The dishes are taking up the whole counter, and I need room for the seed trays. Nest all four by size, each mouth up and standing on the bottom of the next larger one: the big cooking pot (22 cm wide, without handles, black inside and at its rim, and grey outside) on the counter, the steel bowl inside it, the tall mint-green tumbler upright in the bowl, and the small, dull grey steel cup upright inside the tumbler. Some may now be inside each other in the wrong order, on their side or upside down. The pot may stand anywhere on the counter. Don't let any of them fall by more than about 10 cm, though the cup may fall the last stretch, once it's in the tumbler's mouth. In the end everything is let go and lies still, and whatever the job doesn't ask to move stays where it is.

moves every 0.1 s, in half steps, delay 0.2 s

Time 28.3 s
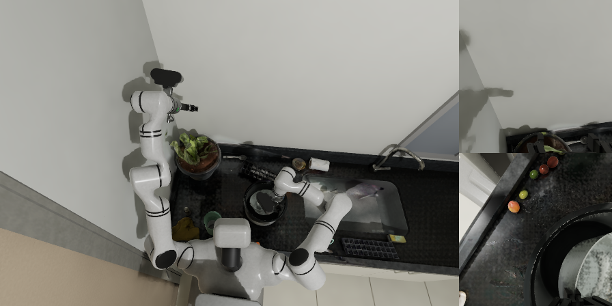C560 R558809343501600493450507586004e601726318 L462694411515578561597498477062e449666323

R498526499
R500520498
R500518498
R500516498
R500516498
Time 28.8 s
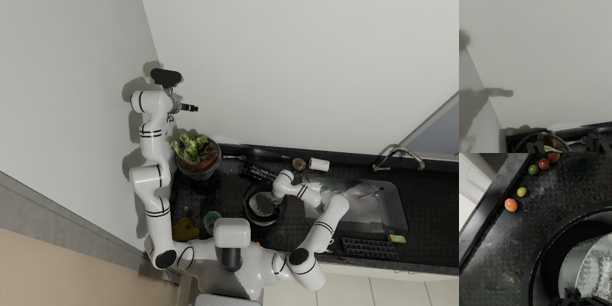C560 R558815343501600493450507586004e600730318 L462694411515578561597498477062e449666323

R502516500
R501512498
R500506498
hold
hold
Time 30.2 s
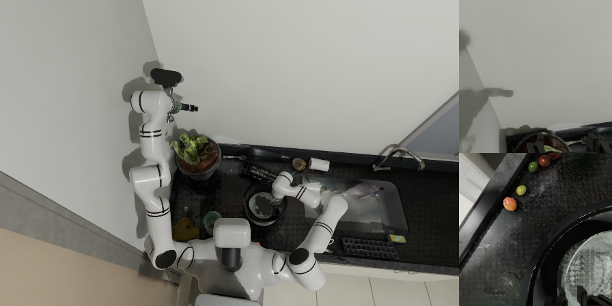C560 R558818343501600493450507586020e600731317 L462694411515578561597498477062e449666323

hold
R500458500
R500416500
R503390503
R505384503
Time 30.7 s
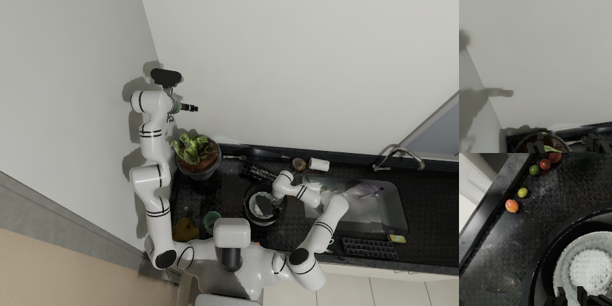C560 R558810343500600492450507586020e600728318 L462694411515578561597498477062e449666323

R505428503
R502476501
R503498497
hold
hold
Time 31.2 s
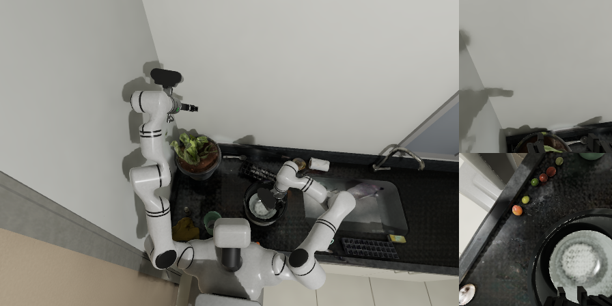C560 R558796343500600492450507586020e597721321 L462694411515578561597498477062e449666323

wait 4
R466502496498498507500e489508507
R381504483491490529500e462528523
R283498462480482554500e432550535
R238482437472478564500e410560538
R258468425473480558500e409554530
R338470440481486540500e434538518
R427484470490494519500e468518506
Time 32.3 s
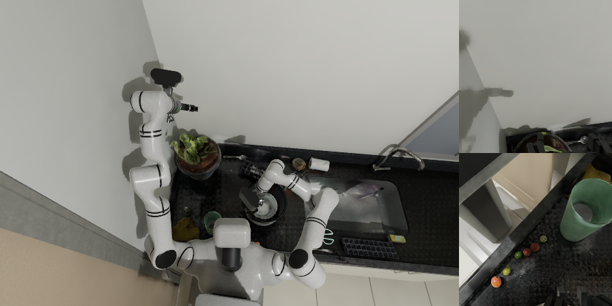C560 R512793333465590475438498578020e588728325 L462694411515578561597498477062e449666323

R482496494
R496498501
R496498501
R496500501
hold
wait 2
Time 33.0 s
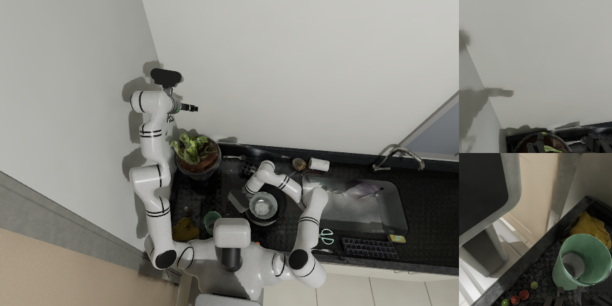C560 R503791329459586470436496577020e581732327 L462694411515578561597498477062e449666323

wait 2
R479512482500500500514
R457522465500500500514
R450528454500496500510
R463520468
R476526479
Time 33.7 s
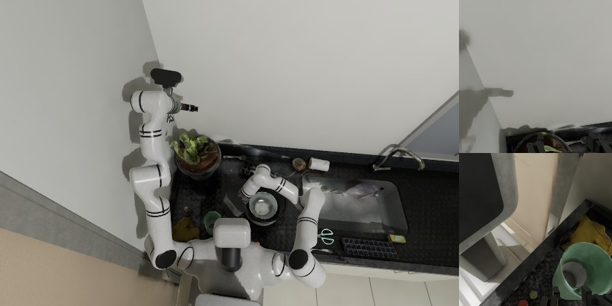C560 R497794324458586470436496577033e579734327 L462694411515578561597498477062e449666323

R485532489
R489534490
R492528492
R494522493
R495518495
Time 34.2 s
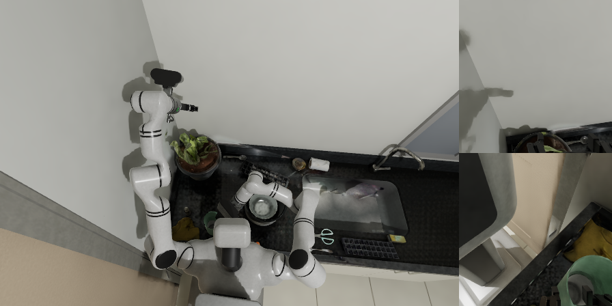C560 R492801321458586470436496576034e576738326 L462694411515578561597498477062e449666323

R497516495
R497516495
R497516495
R497514495
R500510498500500498466
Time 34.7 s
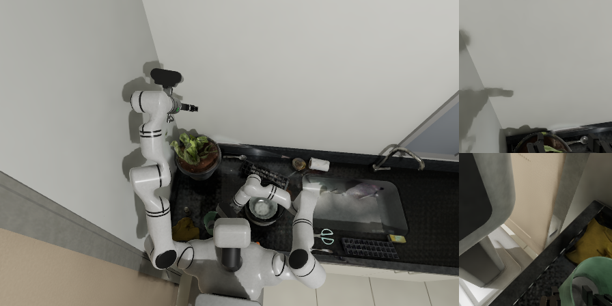C560 R491805320458586470436496576034e575740326 L462694411515578561597498477062e449666323

R500506500500500498466
R502502500502500500479
hold
hold
hold
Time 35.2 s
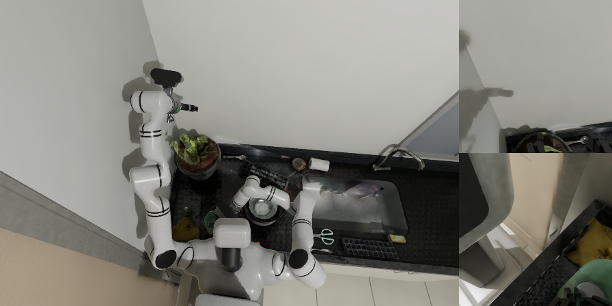C560 R490805319458586470436495576004e575740325 L462694411515578561597498477062e449666323

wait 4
R516466506500502500497
R529430511500506500497
R540404521501508504497
R551404525503510503497
R560406529503512503497
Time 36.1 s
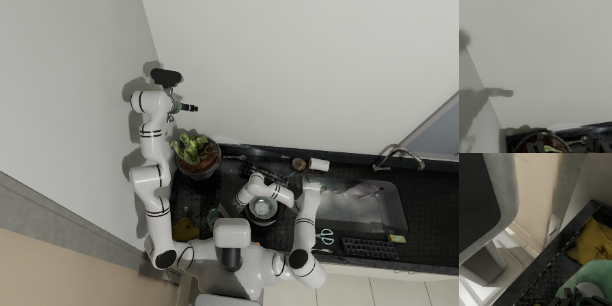C560 R496795321457586471438496579004e580735326 L462694411515578561597498477062e449666323

R562408526503512503497
R564412528502512501497
R569414529502512501497
R576424535500514502497
R585434537500514502497
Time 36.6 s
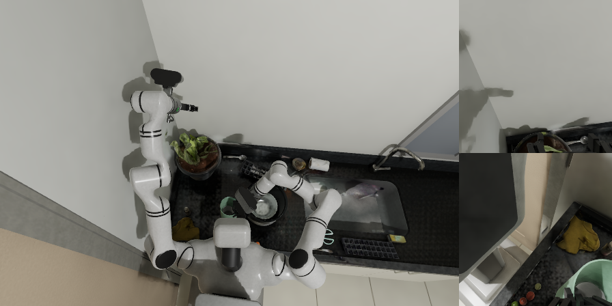C560 R514771328453586477448494585004e594723323 L462694411515578561597498477062e449666323

R553462524500510502497
R514484509
R496494499
R494494499
R494496499
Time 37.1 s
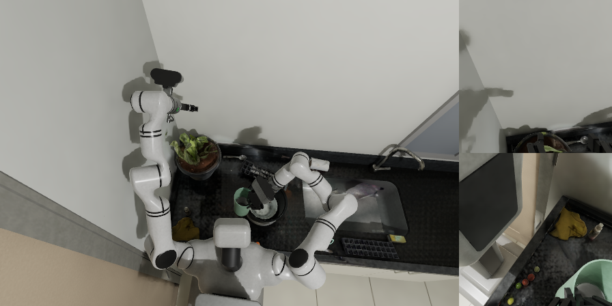C560 R523765332452586480453494588004e600718320 L462694411515578561597498477062e449666323

R494496499
R496496501
R498496500
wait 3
R528500512502504500497
R555498524503508497497
R564500526501510496497
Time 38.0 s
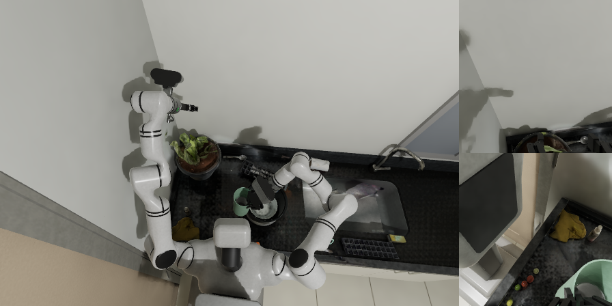C560 R524764333451585481453492588004e601718319 L462694411515578561597498477062e449666323

R564504526501510498497
R568506527501510498497
R574508527499512496497
R547506517500508498497
R543518514500506498497
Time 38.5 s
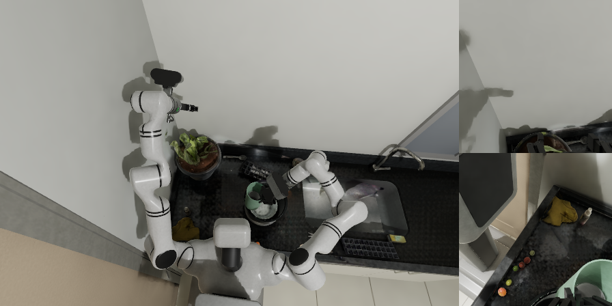C560 R541764340451586486461492592004e608718313 L462694411515578561597498477062e449666323

R550530519501506498497
R563538522499510496497
R542552513500508498497
R522568505
R510578500
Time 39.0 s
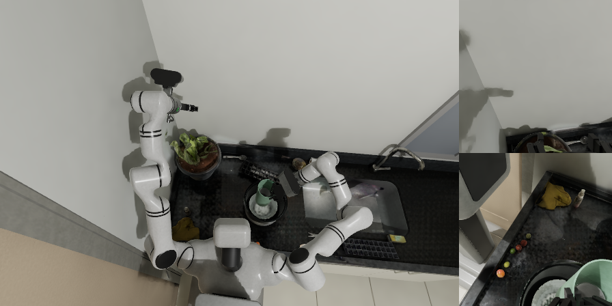C560 R551771345451587490465491593004e611721309 L462694411515578561597498477062e449666323

R505578497
R501576496
R499570496
R499548496
R499538496
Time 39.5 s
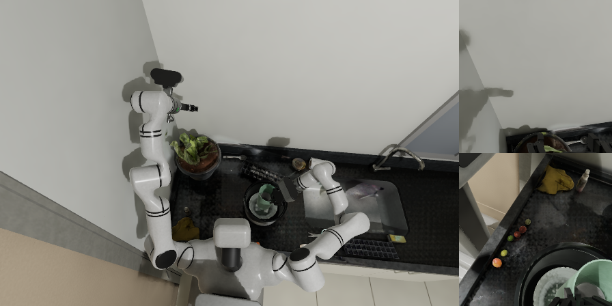C560 R553790345451587490465491593004e612729305 L462694411515578561597498477062e449666323

R499538496
R499538496
R499530496
R500524498
R501522496
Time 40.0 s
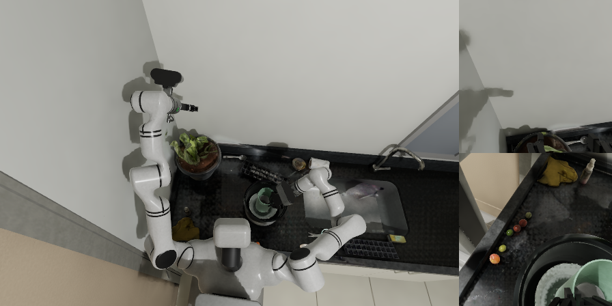C560 R552798345451587490466491594004e611734304 L462694411515578561597498477062e449666323

R501518496
R501518496
R500518498
R499518496
R499512496
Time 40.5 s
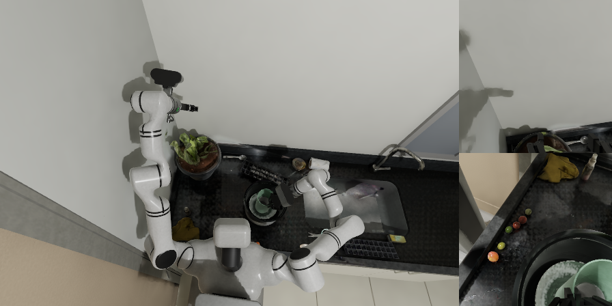C560 R552803345451587490466491594004e611737304 L462694411515578561597498477062e449666323

R501506496
R501502496
R501502496
R501502498
hold
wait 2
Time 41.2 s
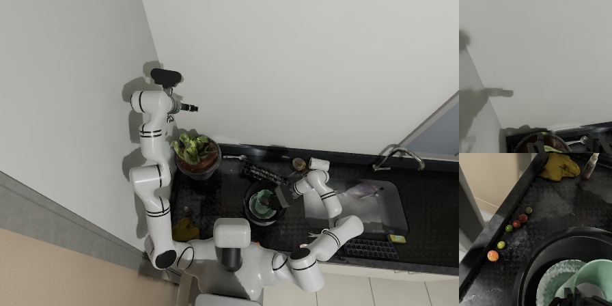C560 R553804345451587490466491594004e610737303 L462694411515578561597498477062e449666323

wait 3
R500502500
R500504500
R500504500500500500523
R500502500500500500523
R500502500500502500518
hold
hold
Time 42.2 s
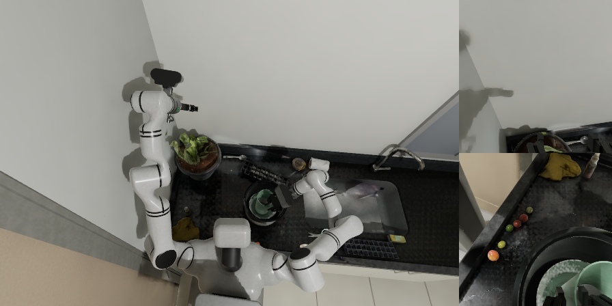C560 R552804345451587490465491593025e610737304 L462694411515578561597498477062e449666323

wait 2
R511462502
R521424503
R544406510
R563412514
R544448510
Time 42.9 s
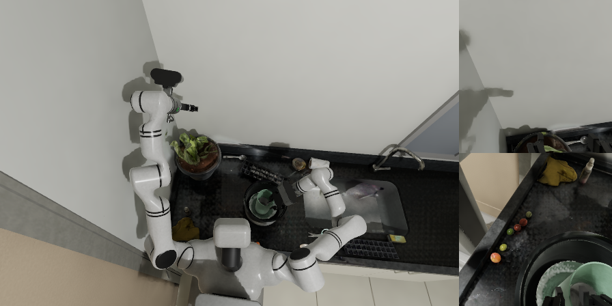C560 R558791346451586490466491594025e612732304 L462694411515578561597498477062e449666323

R515480505
hold
hold
hold
hold
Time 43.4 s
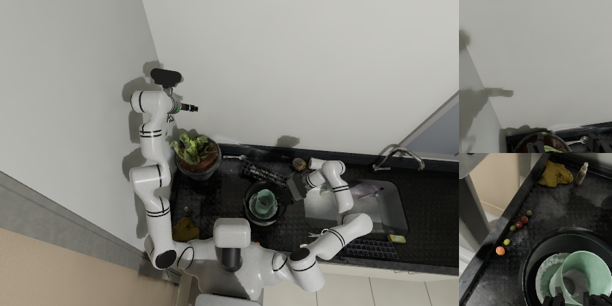C560 R562786347451587491466491594025e613727305 L462694411515578561597498477062e449666323

hold
hold
hold
hold
hold
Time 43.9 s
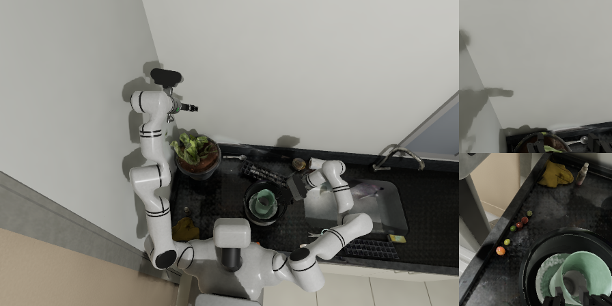C560 R562786347451587490466491594025e613726305 L462694411515578561597498477062e449666323

hold
hold
hold
hold
hold
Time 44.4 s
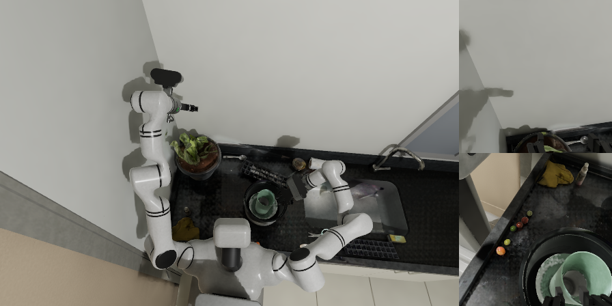C560 R562786347451587490466491594025e613726305 L462694411515578561597498477062e449666323

done
